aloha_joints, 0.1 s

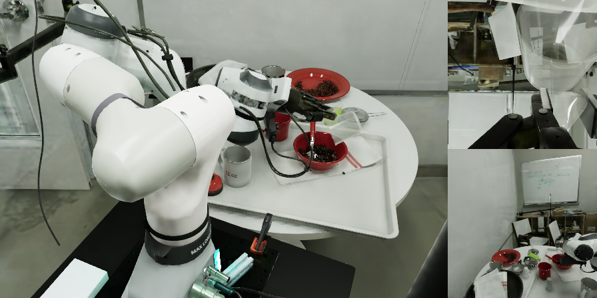R joints 75 83 -68 -136 -4 180 106, 579 -167 186, 42 -84 -33, 89 45 -1, 25. Camera -423 -278 812, 72 32 -62, 40 -91 0
[1.301, 1.455, -1.185, -2.379, -0.072, 3.137, 1.849, 0.30]

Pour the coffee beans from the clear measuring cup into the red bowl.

[1.296, 1.428, -1.188, -2.387, -0.078, 3.145, 1.835, 0.00]
